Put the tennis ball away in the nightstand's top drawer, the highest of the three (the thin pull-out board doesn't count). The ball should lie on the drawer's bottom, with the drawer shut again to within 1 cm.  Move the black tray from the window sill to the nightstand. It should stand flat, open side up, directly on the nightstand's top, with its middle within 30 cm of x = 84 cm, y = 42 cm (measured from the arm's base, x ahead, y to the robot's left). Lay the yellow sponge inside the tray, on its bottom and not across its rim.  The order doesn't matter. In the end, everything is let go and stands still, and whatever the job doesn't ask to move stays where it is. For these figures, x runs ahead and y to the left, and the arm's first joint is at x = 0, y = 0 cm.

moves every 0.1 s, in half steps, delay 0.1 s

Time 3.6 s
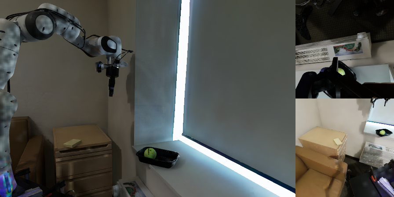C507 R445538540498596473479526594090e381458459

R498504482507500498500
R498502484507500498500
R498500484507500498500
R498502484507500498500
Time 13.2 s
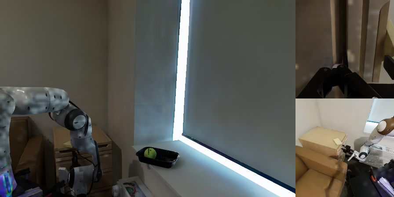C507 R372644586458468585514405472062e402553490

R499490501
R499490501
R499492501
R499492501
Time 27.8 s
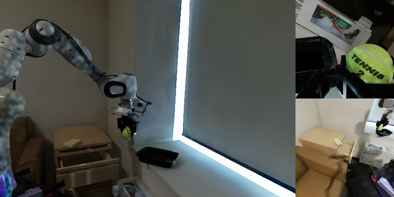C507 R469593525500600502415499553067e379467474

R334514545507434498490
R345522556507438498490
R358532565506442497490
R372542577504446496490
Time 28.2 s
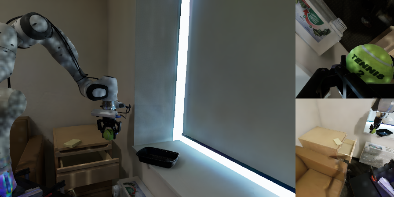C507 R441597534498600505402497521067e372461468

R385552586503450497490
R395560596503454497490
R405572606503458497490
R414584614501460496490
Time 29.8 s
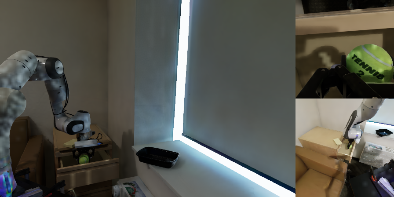C507 R395655571498600507407501463067e367501501

R514600528
R514582525
R513572521
R514554517
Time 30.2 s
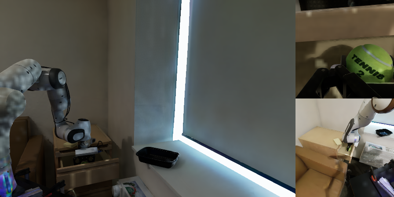C507 R395667573498600507407501462067e368512504

R513542513
R513532510
R513528507
R513526504
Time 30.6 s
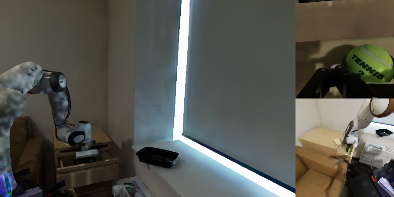C507 R395670574498600507407501462067e368516505

R511526503
R510524501500504503523
R507520501500502503523
R501512501500500503523
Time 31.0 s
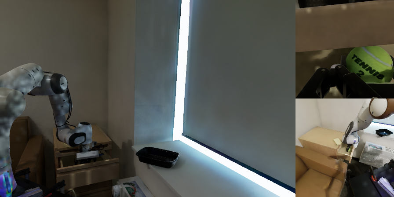C507 R396673575498600508407501464070e370518505

R499504501499498501516
R497498500499498501507
R496496499
R496496496
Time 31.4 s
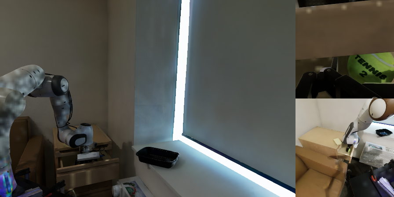C507 R397674576497600508407500464090e371520505

R497496494
R497496494
R499496496
R499496496
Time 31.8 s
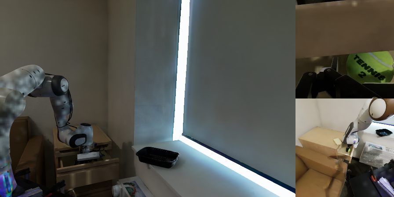C507 R396674575497600508407500464090e370520505

R500494497
R500494497
R501494499
R501494499
R501474496
R503456494
R503414489501498501500
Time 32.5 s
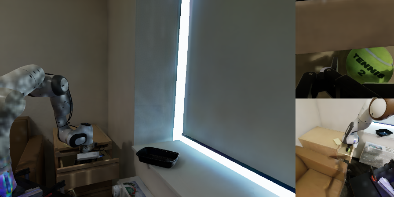C507 R396673576496600508407499464090e370518505

R504380482
R503350475499498504500
R501334467499498507500
R512346439499496507500
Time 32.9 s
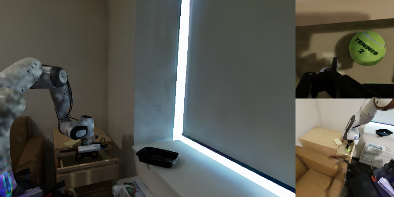C507 R397658577495599509407499463090e371507502

R523368411500496508500
R538416375499496510500
R548454354499496510500
R550486351500494511500
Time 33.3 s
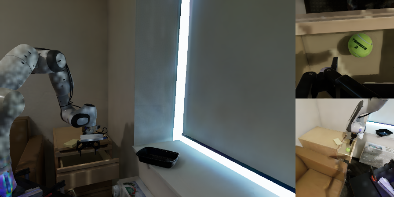C507 R402640568491599509408496461090e374490495

R551502359504494510500e590454439
R538532398506496506500
R525556432507496504500
R507572473507498501500
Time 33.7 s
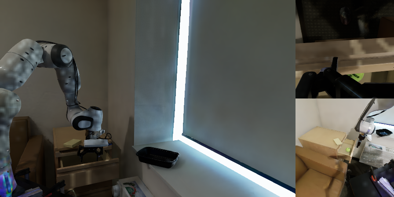C507 R410642548484598508410489458090e385484488

R497586503506498500500
R490576527
R491560544506500497500
R492540557507502496500
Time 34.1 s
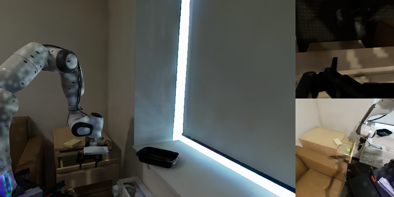C507 R408650544481598508411487456090e391489488

R495526559506502494500
R494518561506504494500
R491518561504506496500
R481518574511508500500
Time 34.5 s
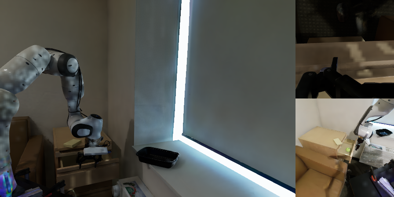C507 R406652551481598510412488454090e391492491

R471520587517510505500
R463520604524510510500
R456520619531508511500
R452520626536506512500
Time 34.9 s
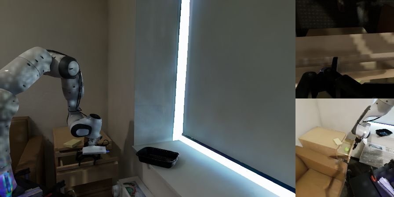C507 R402652560478596517411488455090e392495491

R452520629537508514500
R454518628534508514500
R455518626534508514500
R466518606527508510500e545590499
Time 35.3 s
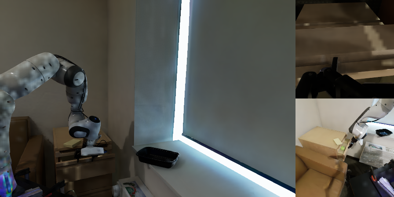C507 R394652575472591531412488455090e399502491

R474518589521508507500e534578502
R485518569514506503500
R491518558508506500500
R495518551507506498500
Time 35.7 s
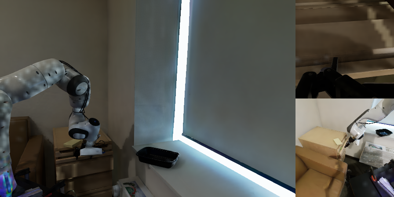C507 R389653585468586539412487455090e403510491

R494516550506506497500
R495516542504506496500
R499514535503506497500
R500514528501506496500
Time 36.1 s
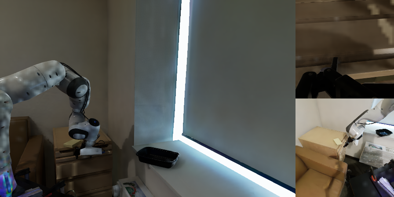C507 R388653589467585541412488454090e403512492

R505514524501506496500
R505514521500506497500
R505514521500506497500
R504514518500506497500
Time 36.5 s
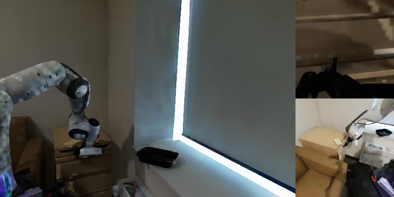C507 R387653590467585541412488455090e402513492

R504512513
R504510507
R504506501
R504502499
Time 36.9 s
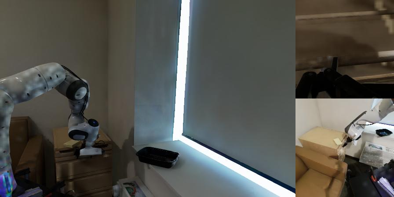C507 R387655592469585542411489456090e401515493

R504500496
R501498496
R501498496
R501498496
R501498496
R500498494
R500498494
R500498494
R507488482
R512478467
R523458442
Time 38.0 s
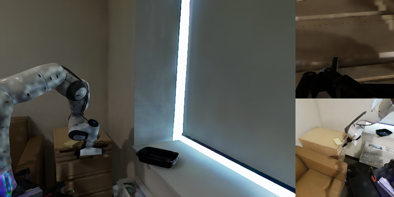C507 R388655592470586542410490457090e402515493

R530440420
R522410415497504500500
R510386418494512497500
R484356431487528493500
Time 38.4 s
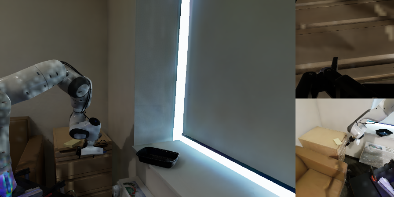C507 R394650586472586543408490461090e404508489

R461334442480542492500
R434332461474552489500
R428346474474552486500
R438376481480542489500
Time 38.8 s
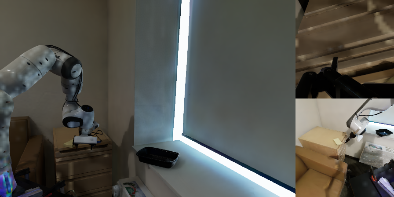C507 R391631582483590540402490481090e392489487

R429406495482540493500
R453446488486530500500
R449464501482534499500
R437472514480538497500
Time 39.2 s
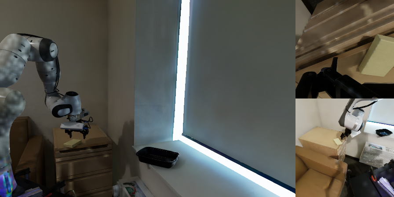C507 R380616585496593537400495502090e363476487

R420470531477542495500
R416470538482536496500
R427480538484530496500
R468500522489518497500
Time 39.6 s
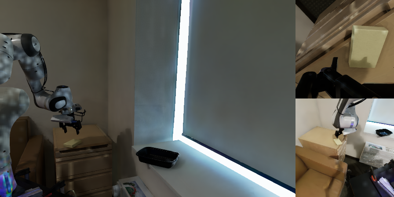C507 R367609590504596529402498521090e345476485

R503516508490510496500
R518522498491504497500
R518522496493502499500
R508518494492500500500
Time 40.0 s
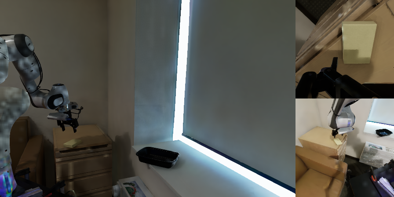C507 R365608592508596527404500528090e338478485

R501514496493500502500
R500512497
R501508499
R501506499
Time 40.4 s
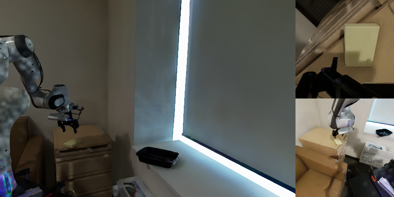C507 R365610592508597525404500528090e338479486

hold
hold
hold
hold
hold
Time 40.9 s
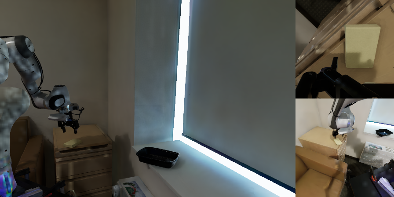C507 R366610592508597524404501528090e338479486

hold
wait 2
R497516506500496500500
R500532511
R503556520500494500500
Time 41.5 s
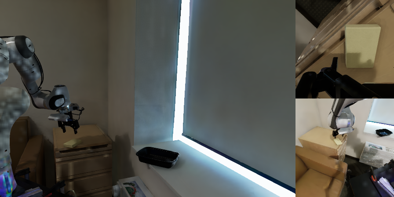C507 R365611592507597524404500528090e339480487

R509574528500492500500
R510584532501492499500
R512584537504494499500
R509572534506496497500
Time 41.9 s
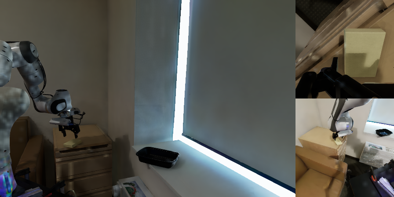C507 R366620593506597522404500526090e340485491

R505560532507496498500
R503548528507496498500
R502540527507496498500
R503528523507496498500
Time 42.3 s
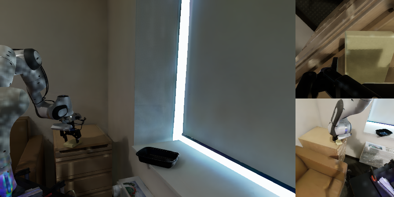C507 R367629596507597521403501526090e341492496

R502516518507498498500
R502510516508498500500
R502504513507498501500
R502504510506498500500
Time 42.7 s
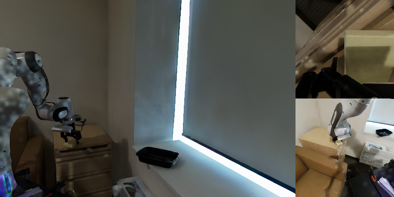C507 R367631597507597522403501526090e341495497

R502504510506496500500
R502504507506496500460
R500506506504498499460
R501504501501500499460
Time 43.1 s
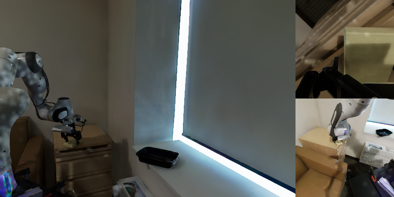C507 R367632598506597524403500525082e342496497

R500502500500500500460
R500500500500500500460
R497504494499500501460
R499502496497500500460
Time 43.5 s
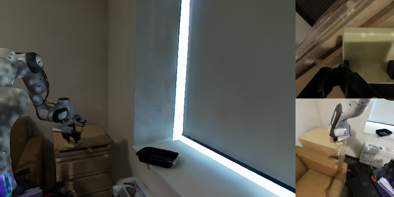C507 R367632599507597525403500525060e342496497

R499502496497500500460
R499502496
R499502496
R499502496
R499502496
R499502496
R499502496
R499502496
R499502496
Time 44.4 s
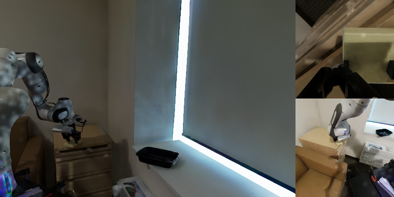C507 R367632599506597525403500525060e342496497

R499502496
R499484496
R499464496
R500420497
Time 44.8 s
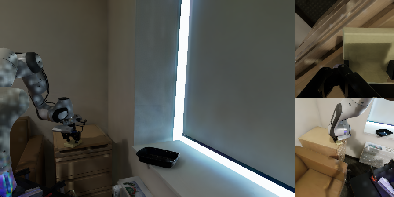C507 R367632599506597524403500524060e341495497

R501378499
R522344477503510500490
R543330447503520503490
R574360404503532503490
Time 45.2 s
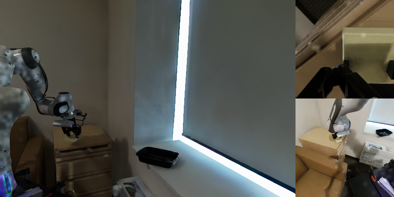C507 R369620600508597524403502525060e340490494

R595398372501540504490
R606432352500546503490
R610450347500548503490
R608454352504548501490e537414425
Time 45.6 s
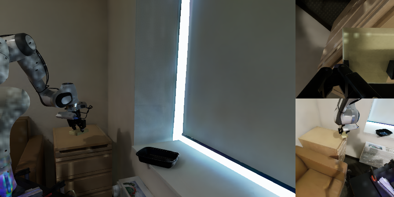C507 R384607586512597521409502542060e342477485

R604452359507548501490
R603450363507550501490
R600446366509550503490
R599446370510548501490
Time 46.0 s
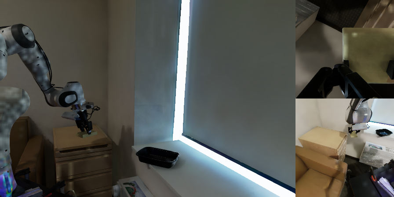C507 R404603566518597516423504563060e345469478

R597450371510548501490
R599454376510548501490
R602458381510550501490
R608462393510552501490
